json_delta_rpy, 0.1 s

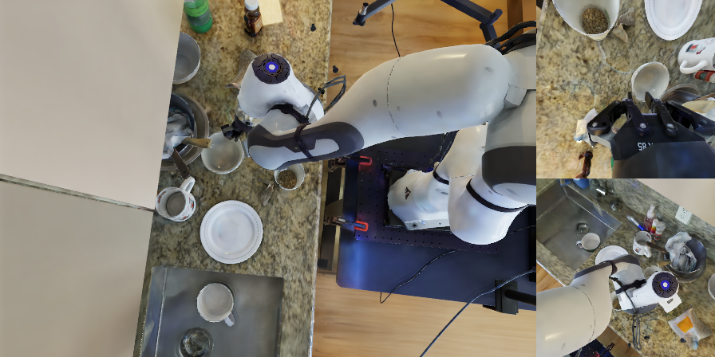R 529 -113 300, 22 9 -97, 84 48 24, 34. Camera 431 149 1181, 1 -16 -99, -99 -10 0

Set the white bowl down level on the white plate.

{"arm": {"position": {"x": 0.0, "y": 0.4, "z": -0.3}}}
